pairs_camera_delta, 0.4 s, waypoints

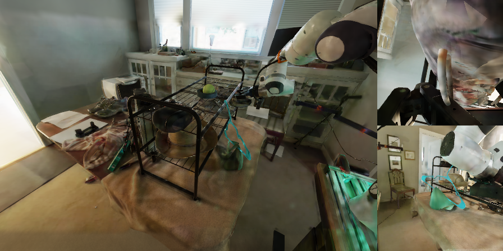R 321 -222 1035, -74 -3 68, -57 56 -60, 68. Camera 591, 2 -85 -52

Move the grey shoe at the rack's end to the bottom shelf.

position x=-47 y=+4 z=+42 rotation rx=-0.2 ry=+1.9 rz=-0.5 grip=-39
